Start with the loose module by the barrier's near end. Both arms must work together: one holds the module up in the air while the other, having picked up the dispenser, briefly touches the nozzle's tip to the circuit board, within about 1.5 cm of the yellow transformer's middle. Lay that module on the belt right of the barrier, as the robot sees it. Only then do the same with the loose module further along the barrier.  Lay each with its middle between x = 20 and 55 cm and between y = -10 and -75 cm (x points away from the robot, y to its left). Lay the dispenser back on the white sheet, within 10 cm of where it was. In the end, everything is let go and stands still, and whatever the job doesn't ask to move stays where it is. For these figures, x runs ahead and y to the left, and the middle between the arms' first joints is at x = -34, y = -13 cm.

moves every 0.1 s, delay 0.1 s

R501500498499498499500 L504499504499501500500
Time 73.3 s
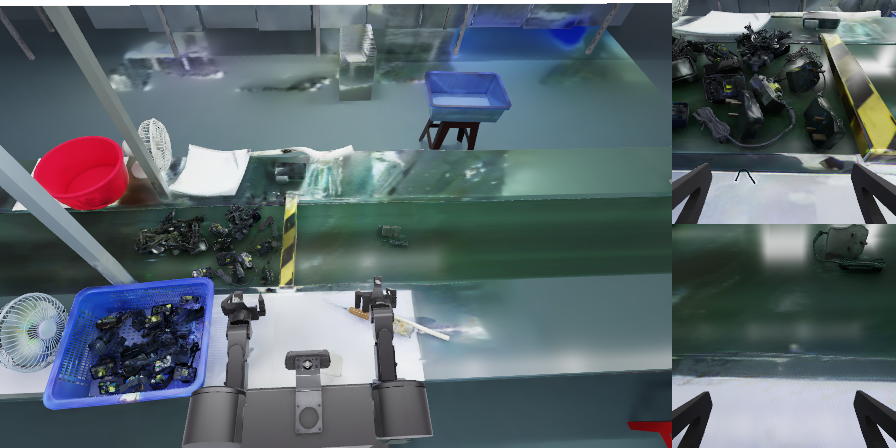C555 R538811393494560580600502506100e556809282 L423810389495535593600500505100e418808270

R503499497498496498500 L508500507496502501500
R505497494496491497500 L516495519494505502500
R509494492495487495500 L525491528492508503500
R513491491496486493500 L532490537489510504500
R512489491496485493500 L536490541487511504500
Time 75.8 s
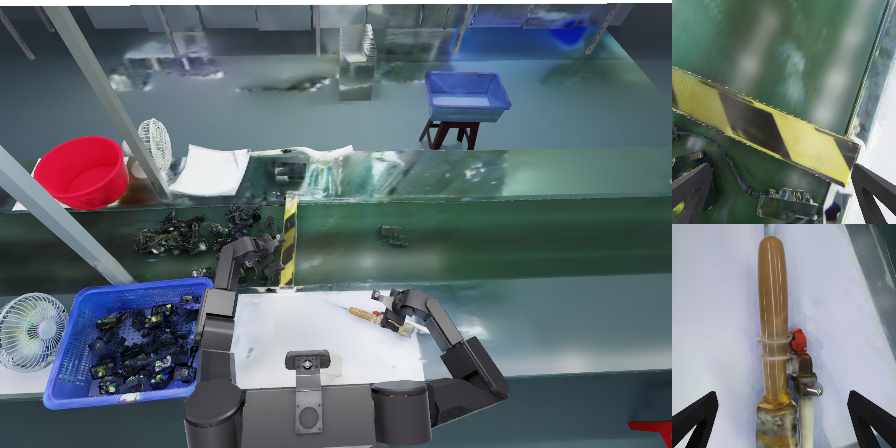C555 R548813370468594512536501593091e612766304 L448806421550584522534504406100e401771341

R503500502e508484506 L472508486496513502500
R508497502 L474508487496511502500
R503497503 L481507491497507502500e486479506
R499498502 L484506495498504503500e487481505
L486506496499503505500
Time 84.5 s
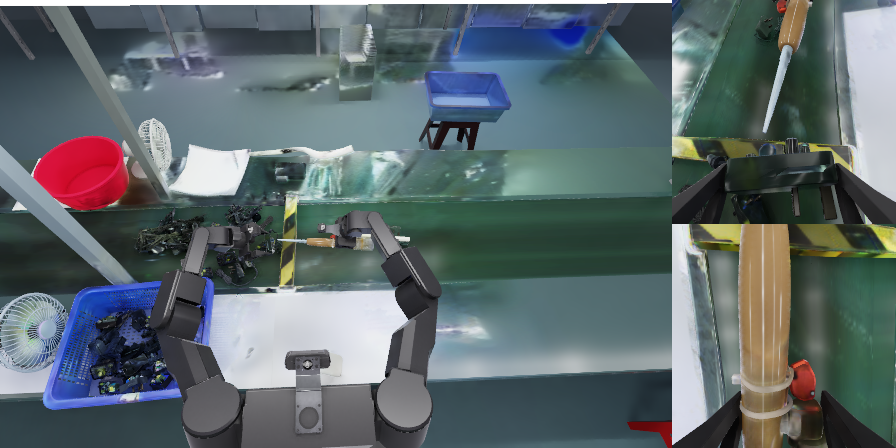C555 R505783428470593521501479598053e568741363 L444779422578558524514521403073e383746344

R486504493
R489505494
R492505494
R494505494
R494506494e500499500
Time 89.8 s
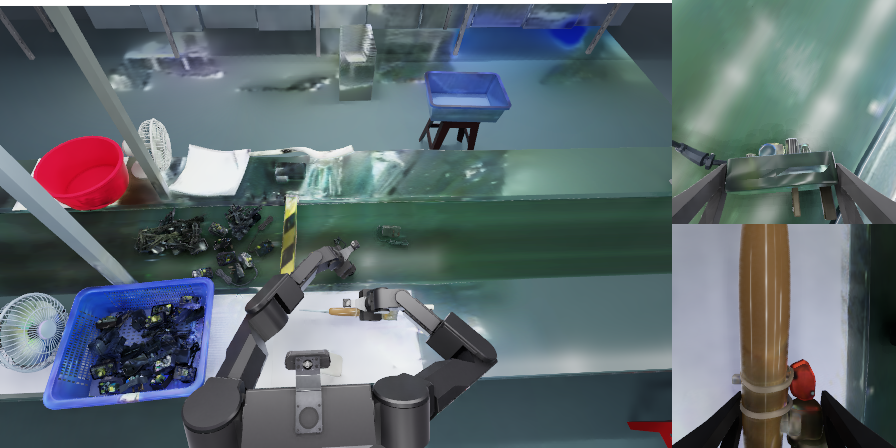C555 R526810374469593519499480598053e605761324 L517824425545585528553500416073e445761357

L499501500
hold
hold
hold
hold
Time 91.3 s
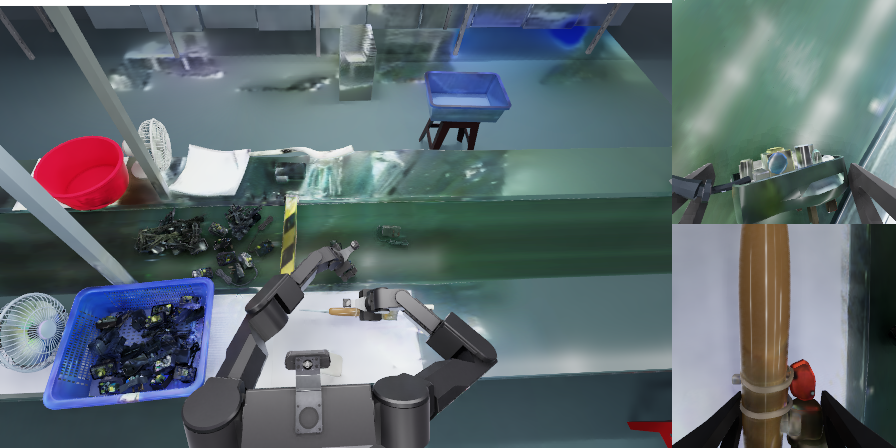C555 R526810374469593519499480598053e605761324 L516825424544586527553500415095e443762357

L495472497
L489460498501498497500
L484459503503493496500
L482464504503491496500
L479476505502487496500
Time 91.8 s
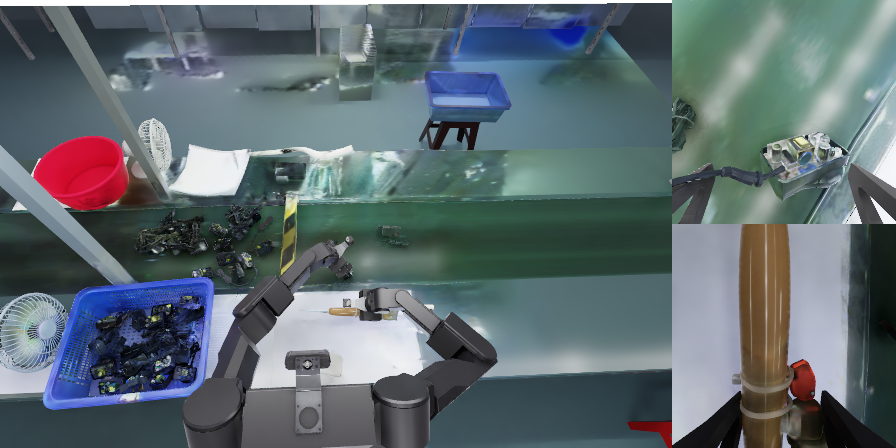C555 R526810374469593519499480598053e605761324 L507812424539586533563501422095e432766354

L474481510502483496500
L470486511502482498500
L468486513502482498500
L469485513502482498500
L468485513502482498500
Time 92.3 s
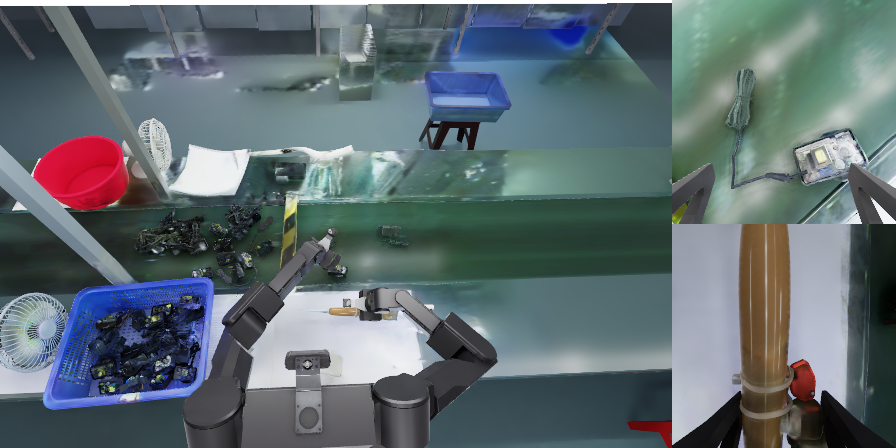C555 R526810374469593519499480598053e605761324 L491808430527585545585501448095e425770351

L469486512502482498500
L468487512502481498500
L468488512502481498500
L467487512502481498500
L466489513502481499500
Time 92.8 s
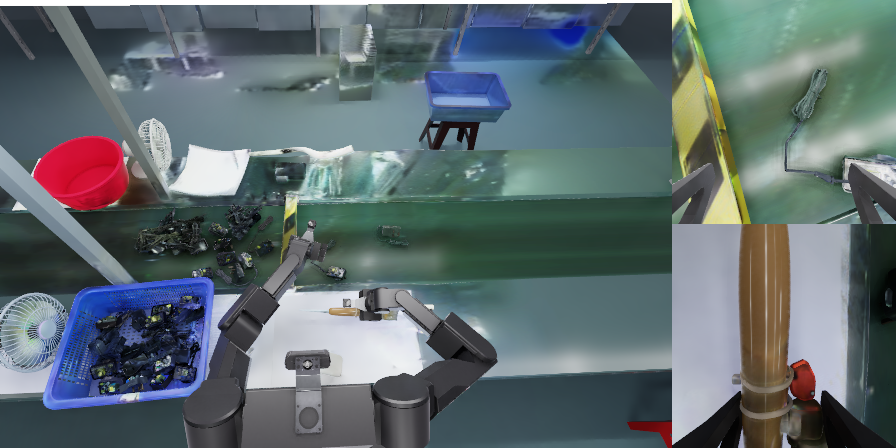C555 R526810374469593519499480598053e605761324 L477804434512584553597501476095e423772349

L465491513502481499500
L464496512501481499500
L462500513501481499500
L459504513500480499500
L459504513500479499500
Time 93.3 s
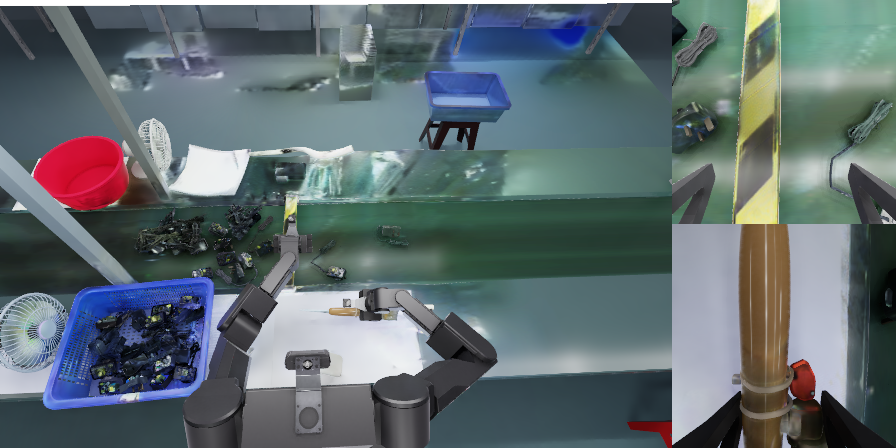C555 R526810374469593519499480598053e605761324 L460804439494583556600501509095e422772349

L461504513501480499500
L462503513501480499500
L464500514501480499500
L467497516502480499500
L469497515502481499500
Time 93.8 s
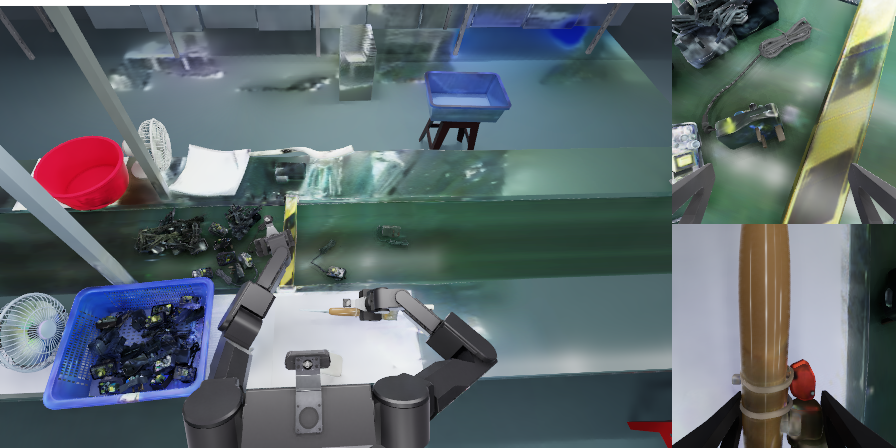C555 R526810374469593519499480598053e605761324 L437809444473582551589501546095e423770350

L470500512500482498500
L478500509500487498500
L486498507500491498500
L497497504500495498500
L503495504
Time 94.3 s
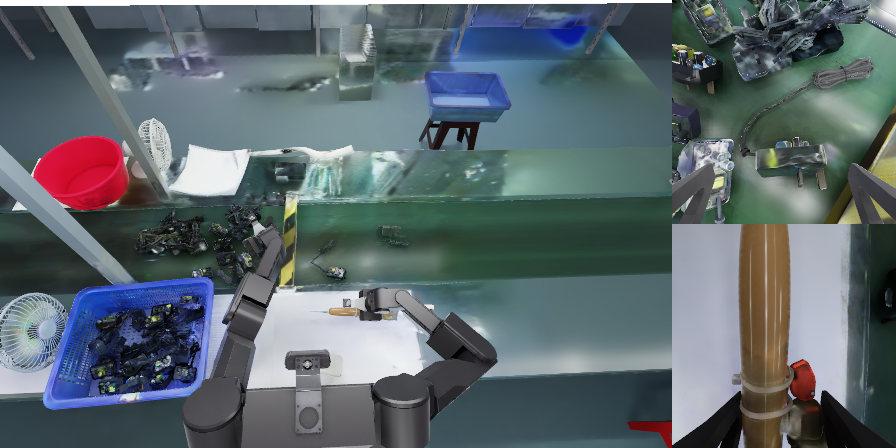C555 R526810374469593519499480598053e605761324 L428811445464582545580502561095e426766353

L505493505
L504492505
L504492504
L504491504
L504493504
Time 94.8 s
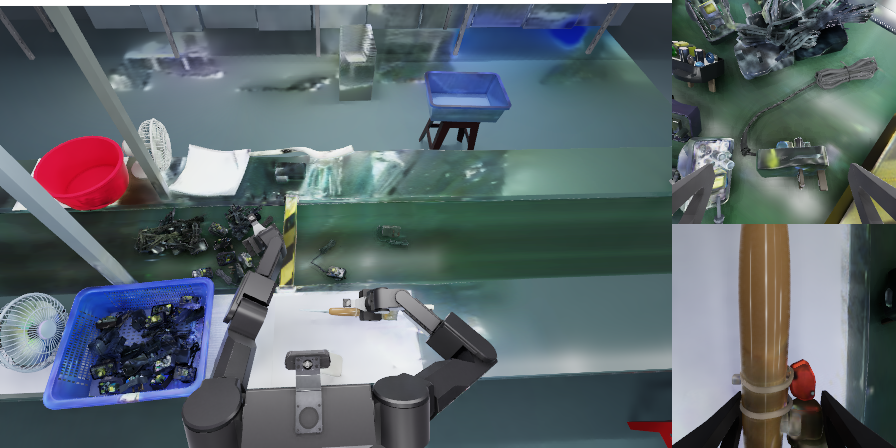C555 R526810374469593519499480598053e605761324 L428810446464582545579501561095e427765354

L503495502
L502498501
hold
hold
L500508504500503499500
L500518507500505499500
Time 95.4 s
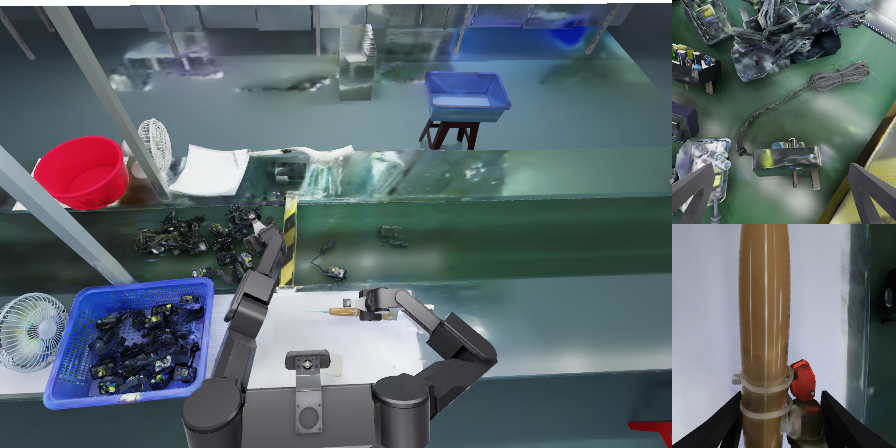C555 R526810374469593519499480598053e605761324 L430810448467582547581498559095e427764355

L497531504499503500500
L498540501498502500500
L499536497497501500500
L497528494496499501500
L497517496
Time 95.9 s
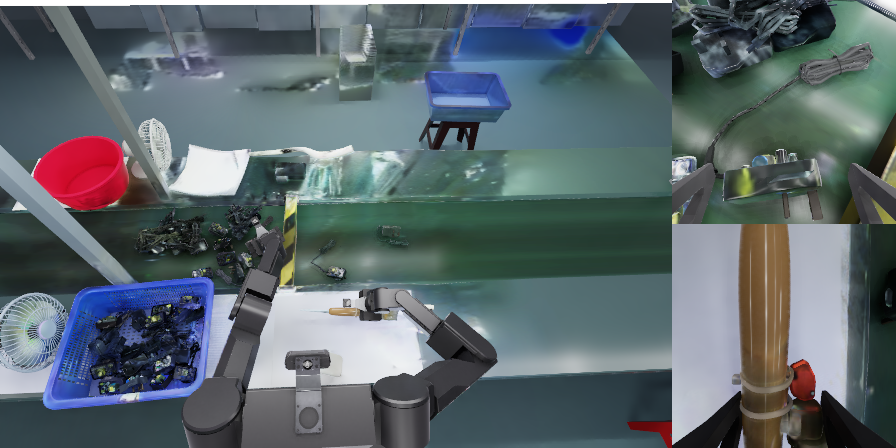C555 R526810374469593519499480598053e605761324 L429823450469581550583498555095e430763356

L498510497
L499506498
L499504498
L499502498
hold
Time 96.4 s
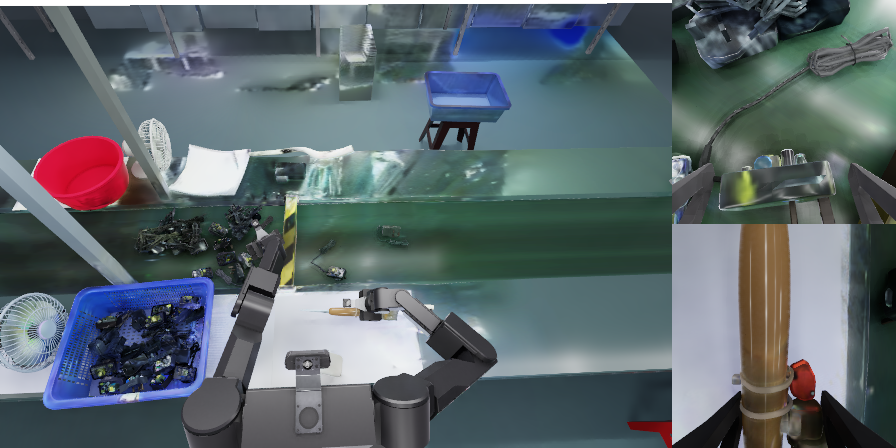C555 R526810374469593519499480598053e605761324 L429825449468582548583499556095e432761357

L499502499
L499502500
L499502499
L500502499
hold
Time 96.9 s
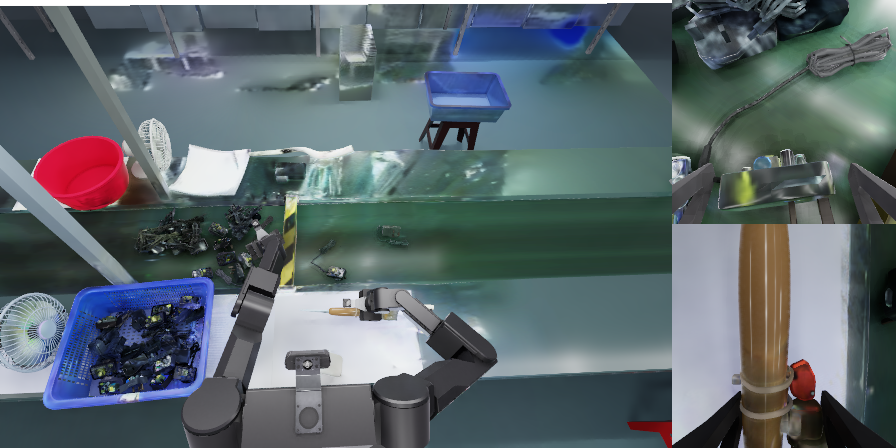C555 R526810374469593519499480598053e605761324 L429825449468582548583499556095e432761357

hold
hold
hold
hold
hold
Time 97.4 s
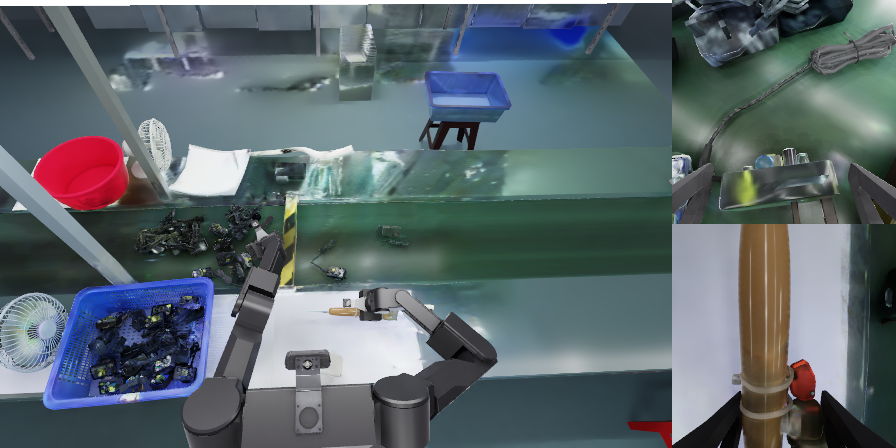C555 R526810374469593519499480598053e605761324 L429826449468582548583500556095e432761357

hold
hold
hold
hold
hold
L499500500500500500460
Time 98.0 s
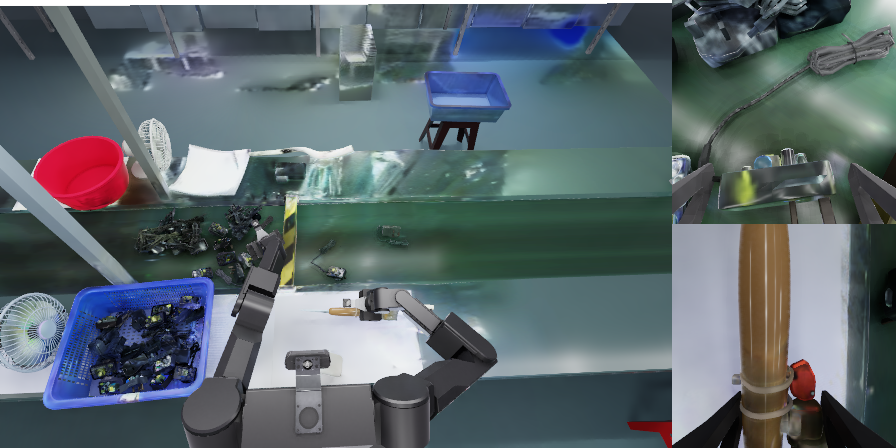C555 R526810374469593519499480598053e605761324 L429826449468582548583499556095e432760357

L499500499500500500460
L499500500500500500460
L499501499500500500460
L498501499500500500460
L498501499500500500460
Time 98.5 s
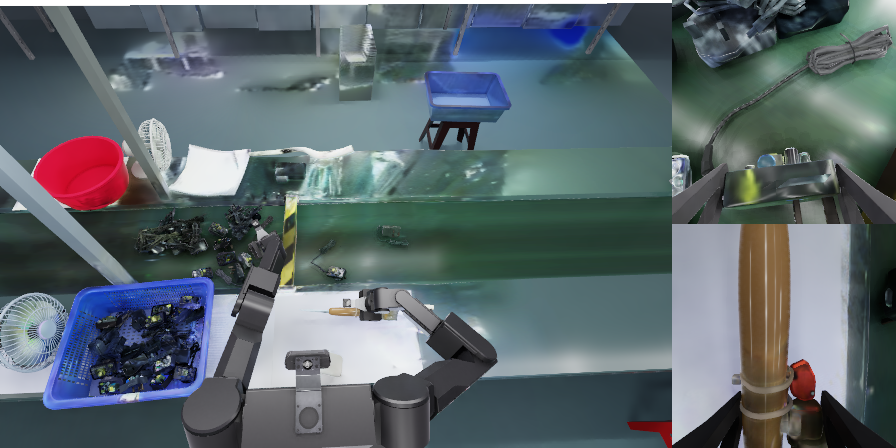C555 R526810374469593519499480598053e605761324 L430825449469582548583499556074e432761357

L500493501
L500488499
L499476500502503501490
L496466501503505502490
L499461504506510502490
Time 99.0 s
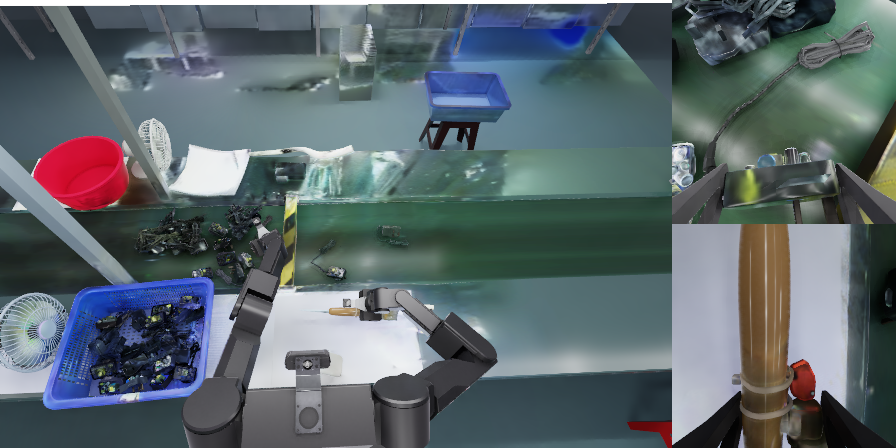C555 R526810374469593519499480598053e605761324 L431818448471584547584499554074e428764354

L505460506507515501490
L509465503508518501490
L507468501507519502490
L507471500506519502490
L507470501507518501490
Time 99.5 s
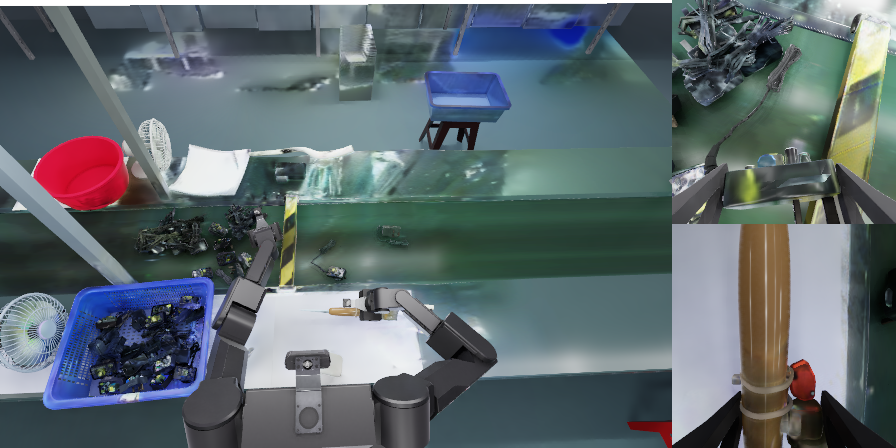C555 R526810374469593519499480598053e605761324 L435802450486578561596496526074e416768350

L509474500506518500490
L508480498505518501490
L506485497505518501490
L506487497505517501490
L506488497505517501490
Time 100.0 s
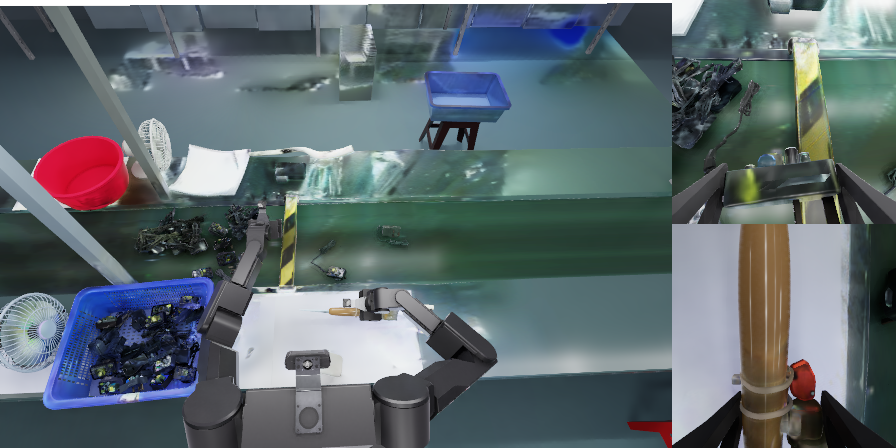C555 R526810374469593519499480598053e605761324 L441790451508571570600495493074e406767347

L507488497505518501490
L506487498505517502490
L504486499505517502490
L505484499505517501490
L502480502506516501490
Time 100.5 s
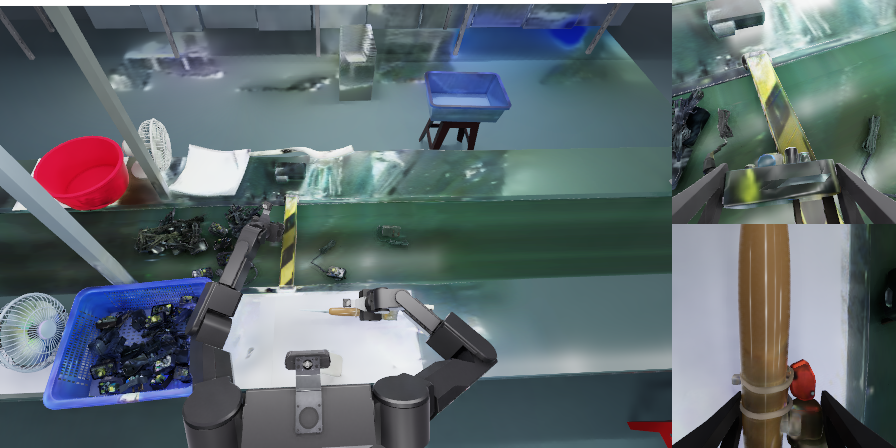C555 R526810374469593519499480598053e605761325 L449784448535564568590498456074e398764345

R499497507 L498485498505516501490
R497493514 L494492494504516502490
R494484532 L489497489504515502490
R488474547 L488497486504515501490e483494493
R487470557 L488497485505516501490
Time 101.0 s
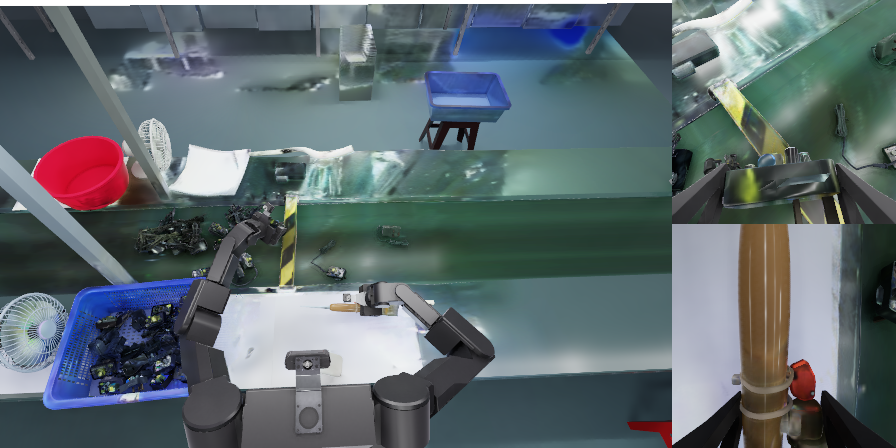C555 R524805385469593518499480598053e601758332 L450781442555559559570505429074e392760344

R489472557 L489498485504515501490
R491474557500500500490 L487499485503515501490
R490473557 L487497486504516501490
R490471559 L488496487505515501490
R490470558 L488497487505515502490
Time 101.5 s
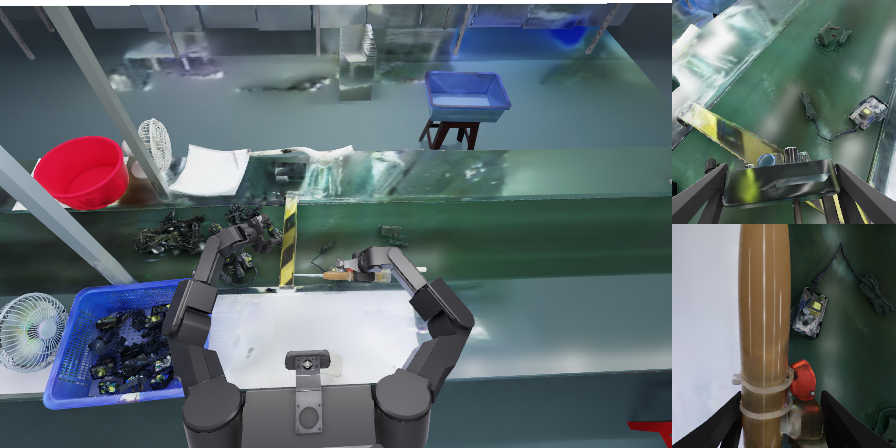C555 R519794408470593518497480598053e589751348 L449779433571554545547511412074e387756342

R488474552 L488499486504515502490
R485476548 L488498488504515502490
R482483535 L489497488504514502490
R480487526 L489496489504513501490
R483492515 L490497492503509501490
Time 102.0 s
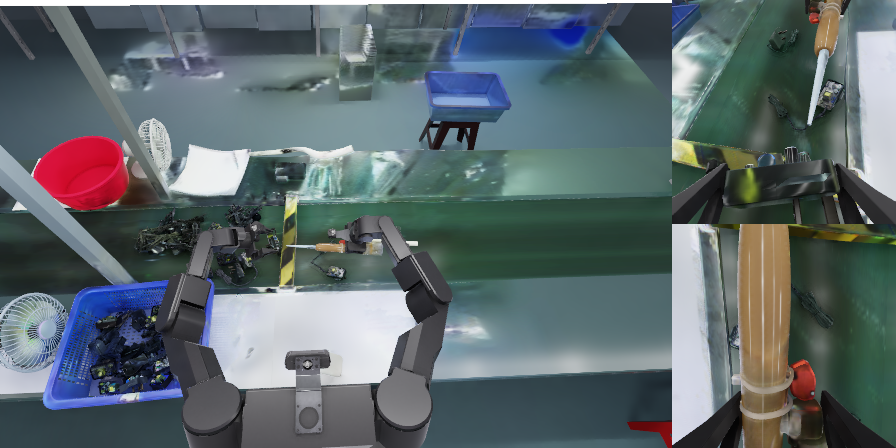C555 R511785426469593518499481598053e574741360 L448779423582552525517520403074e385750344

R487493510 L492496497501505501490
R493493506 L494497500
R496493505 L494497503
R497493504 L495498503
R496493504 L496498503
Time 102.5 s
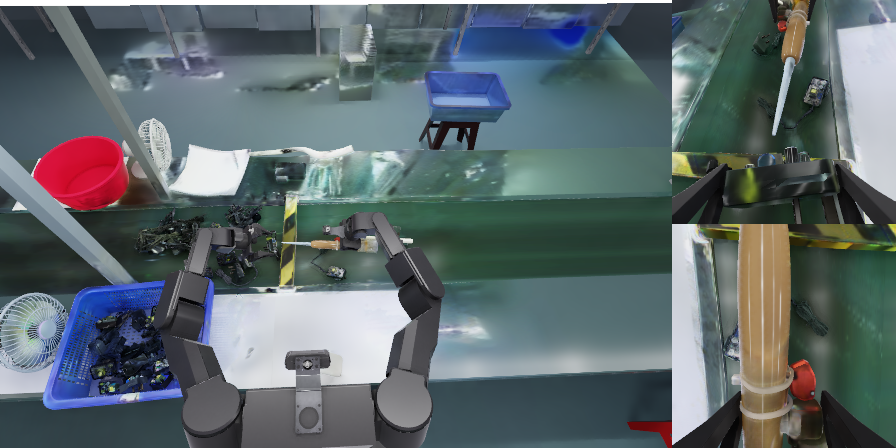C555 R509785427469593518499481598053e570740362 L447779422583552522513520403074e385748344

R496492503 L495498503
R496492503 L496498503
R495493502 L496499502
R497497501 L496500501
L497500501
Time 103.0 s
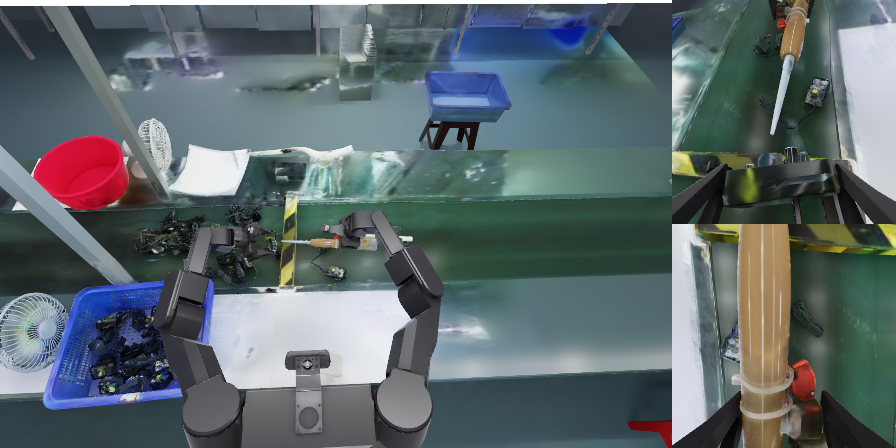C555 R508784428469593519498480598053e570739363 L446778422582553522513521403074e384748345

hold
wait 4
R498500500
R495501500
R491502499
R488502498
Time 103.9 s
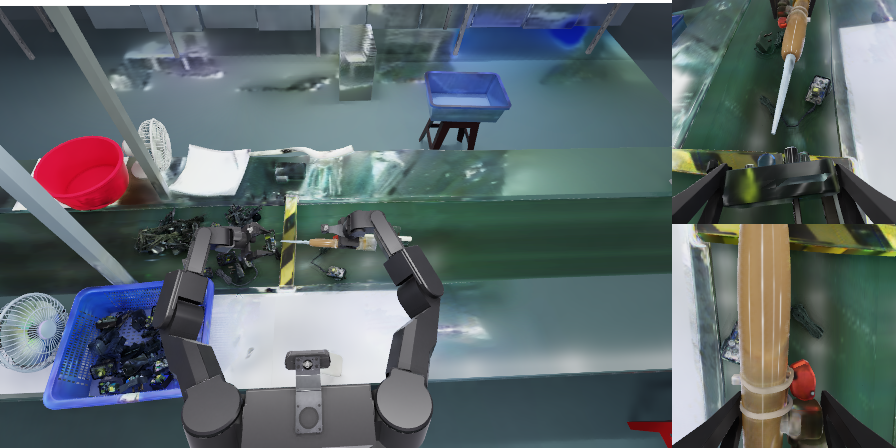C555 R507784428469593519499480598053e569739363 L446778422582553522513521403074e384747344

R489503498
R489502497
R490502497
R490502497
R491502497
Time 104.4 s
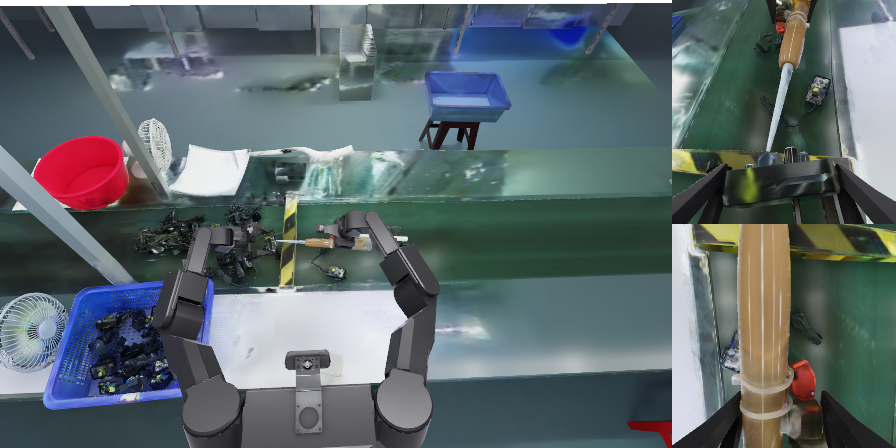C555 R503784428470593519499480598053e567739364 L446778422582553522513521403074e384747344

R492502497
R493502497
R494502496
R494502497
R494502497
R494502496
R494502496
R495502497
R495502497
R496501497
R496500498
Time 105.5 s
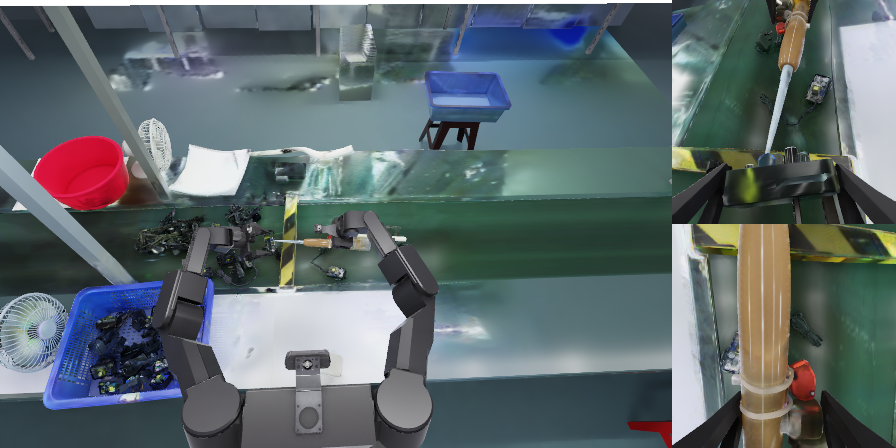C555 R502784428470594519499480598053e566739364 L445779422582553522513520403074e384747344

R497500498
R498500499
R498500499
R505500499
R512500499
R529502495
R545503493
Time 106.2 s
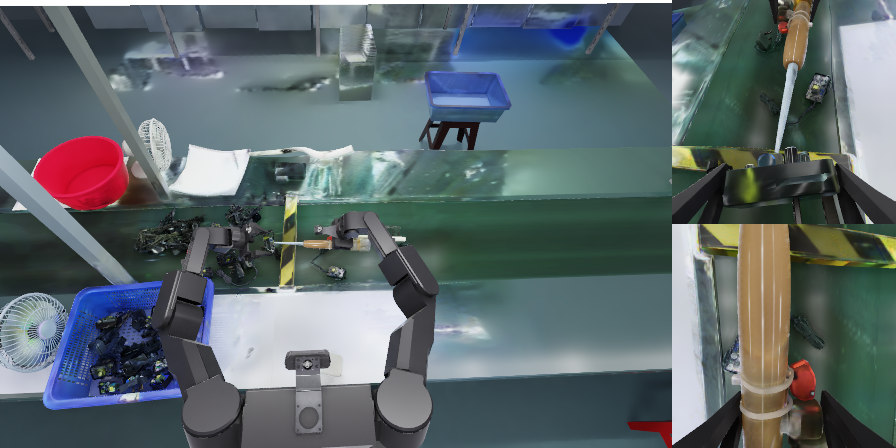C555 R503784426468593518496480598053e570741362 L445779422582553523514520403074e384747344

R552510483498507500490 L508497501e499493502
R553514476496511500490 L514495501500498500490e500493503
R543520462496509500490 L526489502499496503490
R535521456496509500490 L538485501498496503490
R533519453496509500490 L550489503498497502490
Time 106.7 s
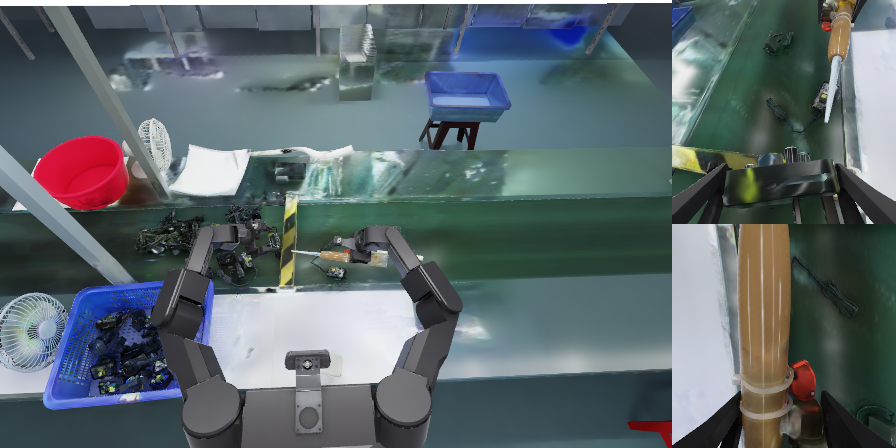C555 R520792412467593515508487599053e587747350 L452774426578555529522518404074e387746347

R534518453496510500490 L561493504498498501490
R535518454497510500490e541501457 L564497506498497500490
R535518453496509500490e539496456 L561500508498497501490
R536520453495509498490 L559503509498496501490
R533522454495510499490 L558503512498495501490
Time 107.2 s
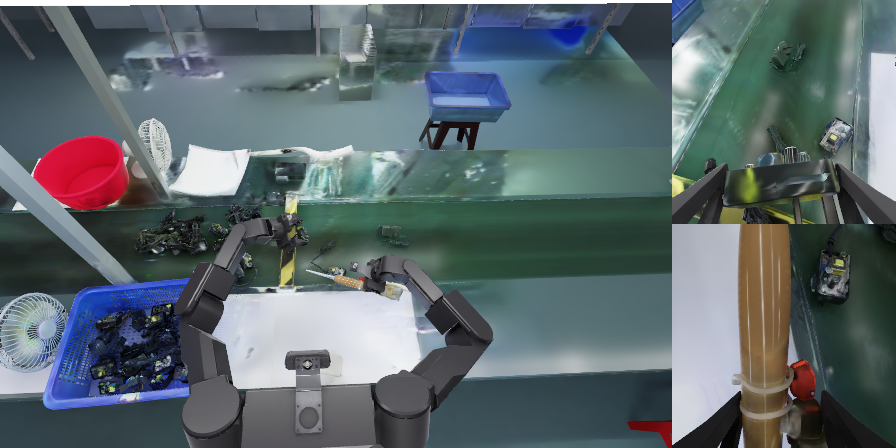C555 R532801389466593512523496597053e604752332 L481773432575557533530515406074e402748355

R530528458497507499490 L555507513497495502490
R530533464498506498490 L553509514496494502490
R527539475499505497490 L554508515496494502490e554496512
R523542482499503497490 L553509514496494502490
R519536493499503497490 L545511513494491500490
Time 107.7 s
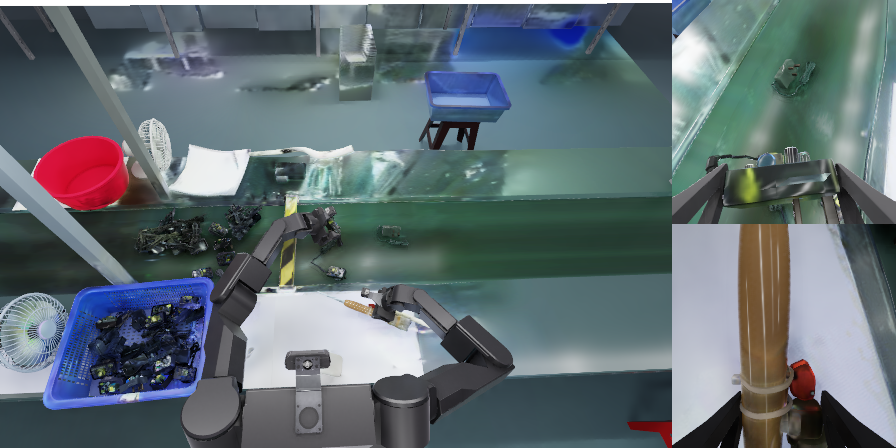C555 R538817372463592510528501596053e612755318 L509776439570561537539511408074e425747362

R520533500499504495490 L532515512495490502490
R520527504499504495490 L509528507494486504490
R515522504499503496490 L493539502492483505490
R516517504499503496490 L488545493492485504490
R517514503499504496490 L487552488491485503490
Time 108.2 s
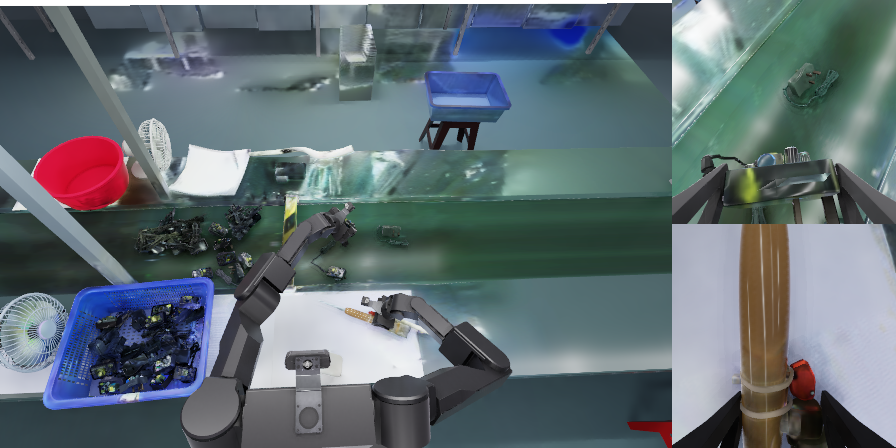C555 R540826371464593510528500596053e611758317 L516786444555568547560507420074e439749362

R517511502499504496490 L486547489491484503490
R516509502499503496490 L485543491492484503490
R516508503499503497490 L487543491492484503490
R516508503499503497490 L487545489491484503490
R517507504499503496490 L494546488492487502490
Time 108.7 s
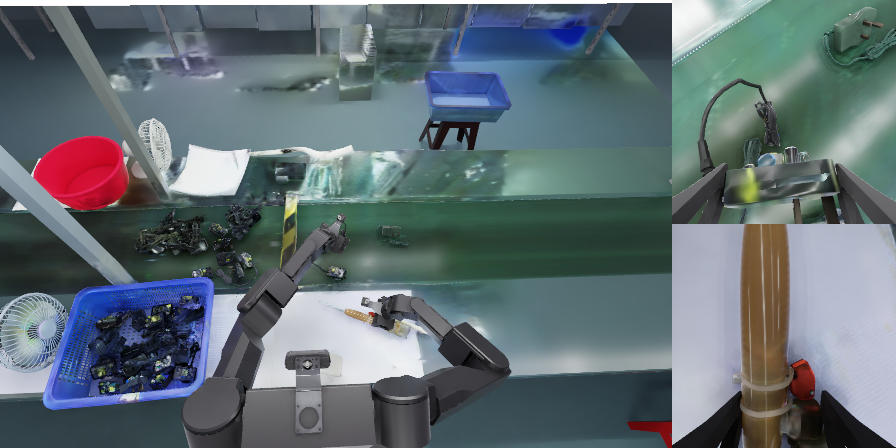C555 R541828372464593510529501596053e611759317 L507806442534578553583502444074e441760357

R514505502500503496490 L495547489493489502490
R509503501 L494546491494493502490
R507503500 L494544492495497501490
R507503499 L494536493496498501490
R507503499 L495530492496498501490
